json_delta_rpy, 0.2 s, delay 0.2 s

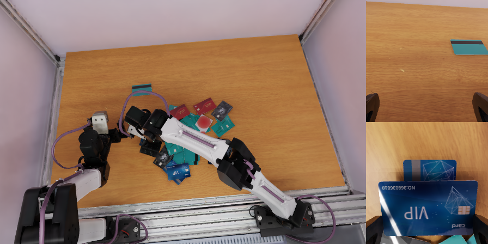R 306 140 34, 7 18 -98, 94 -34 0, 84. L 391 298 73, 90 -4 -43, -2 -100 5, 93. Camera 68 32 864, 34 -1 -94, -9 -100 -2

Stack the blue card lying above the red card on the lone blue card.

{"right": {"position": {"x": 0.7, "y": 0.3, "z": -3.7}, "grip": 0.87}}
